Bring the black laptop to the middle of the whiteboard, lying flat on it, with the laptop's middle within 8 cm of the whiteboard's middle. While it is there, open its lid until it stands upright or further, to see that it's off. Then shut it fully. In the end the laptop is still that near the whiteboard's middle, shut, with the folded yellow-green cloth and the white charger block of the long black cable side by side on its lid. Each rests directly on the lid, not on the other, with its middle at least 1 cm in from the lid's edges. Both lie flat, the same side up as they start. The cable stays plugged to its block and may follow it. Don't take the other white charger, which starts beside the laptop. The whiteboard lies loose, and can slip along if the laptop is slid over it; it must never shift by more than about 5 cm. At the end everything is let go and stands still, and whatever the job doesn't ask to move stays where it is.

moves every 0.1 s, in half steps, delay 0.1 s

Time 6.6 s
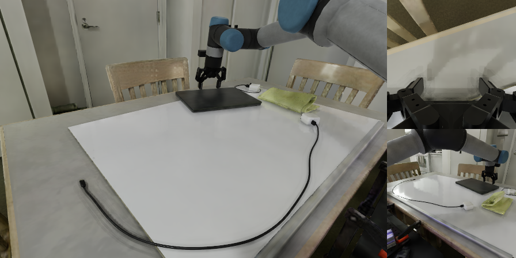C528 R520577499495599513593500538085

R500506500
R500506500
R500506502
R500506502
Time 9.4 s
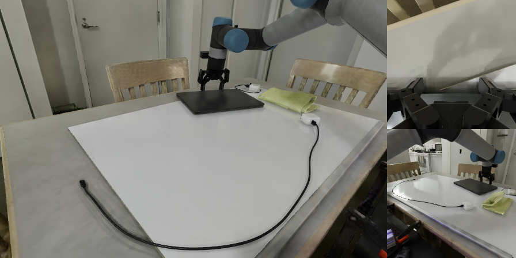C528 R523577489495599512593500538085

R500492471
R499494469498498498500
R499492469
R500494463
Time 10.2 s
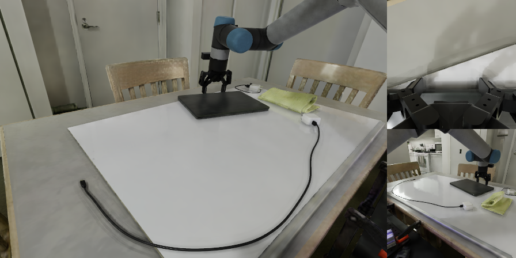C528 R524577480496599510593500538085

R499494461
R500490447496500499500
R499494469
R502494463
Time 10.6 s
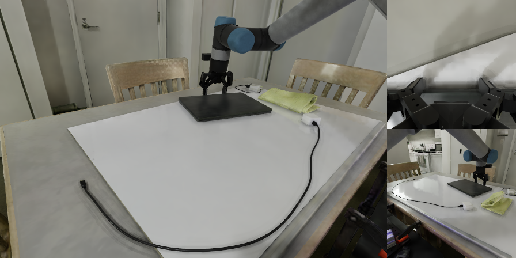C528 R525577474497600509593500538085

R499494469
R500494471
R499496467498498498500
R500496463
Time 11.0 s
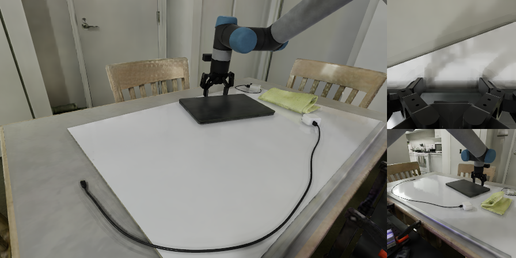C528 R525577469497600509593500538085

R499496467
R501496467498500500500
R500496465
R502496463496500499500
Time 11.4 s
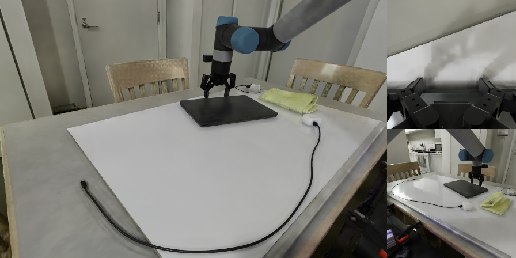C528 R526577464497600508593500538085

R499496469
R499498469
R500498465
R501496461
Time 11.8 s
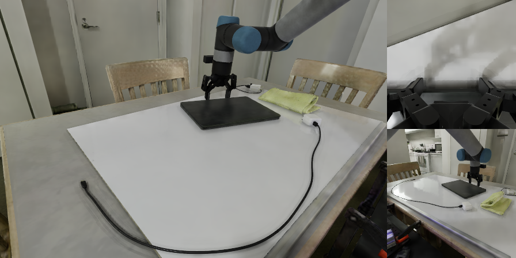C528 R526577459498600506593500538085

R501496467498500498500
R499496469
R501498467
R501496461
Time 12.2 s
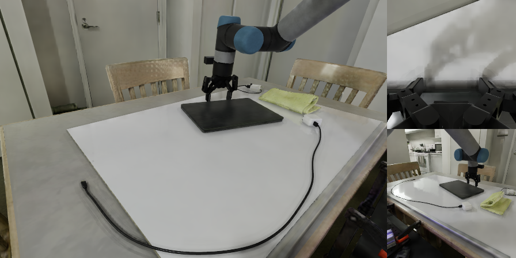C528 R527577454498600506593499538085

R501498467
R501496467
R500498465
R501496461
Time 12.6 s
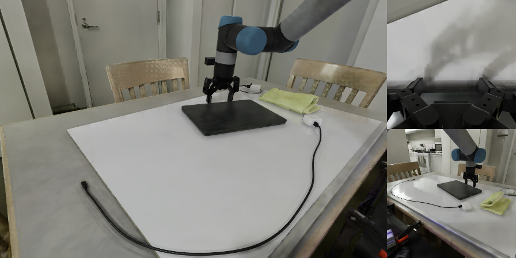C528 R528577449498600506593499538085

R499498469
R501496469
R501498467
R500496465
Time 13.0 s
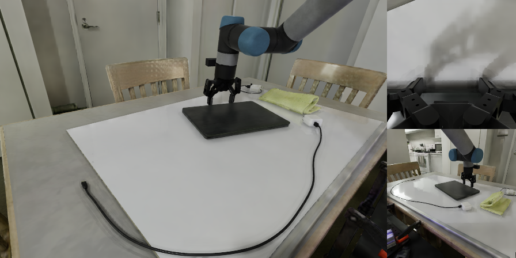C528 R528577444498600506593499538085

R499496467
R499496478
R499498478
R500498480
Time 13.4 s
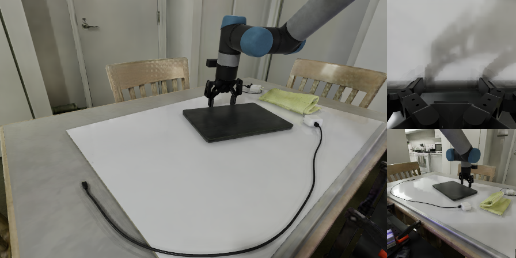C528 R529577440498600506593499538085

R501498475
R499496478
R500496480
R500496480
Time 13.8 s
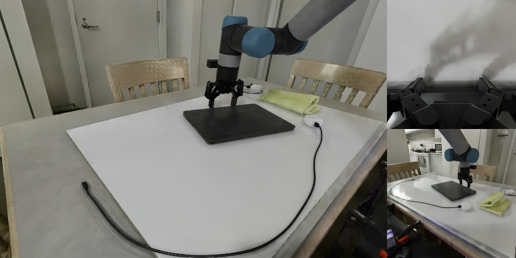C528 R529577438498600506593499538085

R500498482
R499498486
R497480495
R496460499
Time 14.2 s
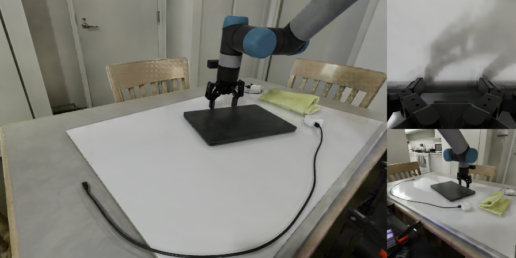C528 R529576436498600506593499538085

R496464499
R497480497
R497492497
R497492495
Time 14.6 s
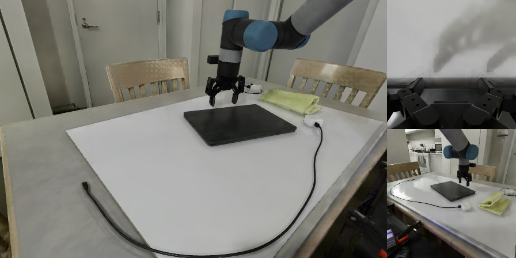C528 R529573436499600505593499538085

R500500500
hold
hold
R498496498
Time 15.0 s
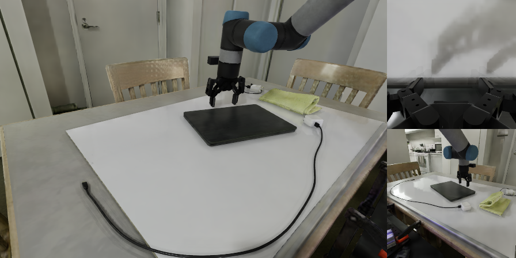C528 R529573436499600505593499538085

R498496498
R500496498
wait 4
R500482498
R501468496
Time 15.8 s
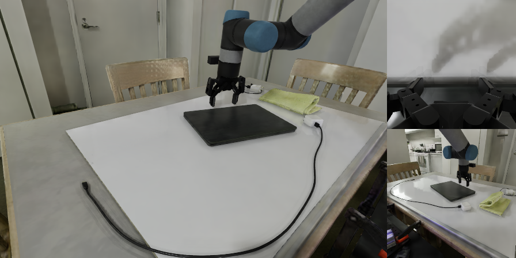C528 R529573435498600505593499538085

R508442480
R511426465500502500500
R514434452504526516500
R513456450509548531500
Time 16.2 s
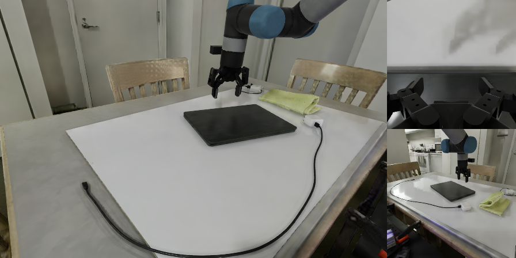C528 R531562431497600506593500536085

R517476441514566542500
R520480436515566542500
R524486431515568542500
R525488431515566542500
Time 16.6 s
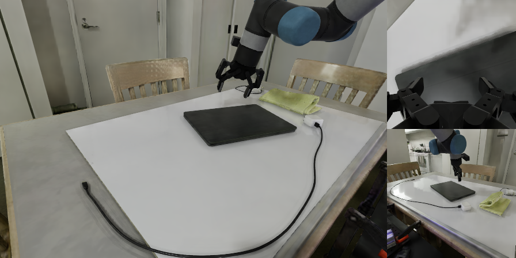C528 R534557420478596519597523500085

R525488431514568542500
R525486431514566542500
R525486431514568542500
R525488431515568542500
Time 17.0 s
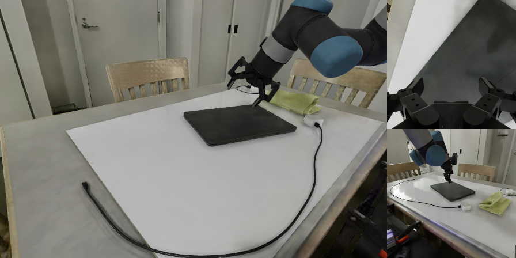C528 R538555407466585540580549465085

R524492433514568542500
R524498435514566542500
R521510446513558538500
R517518455511550532500
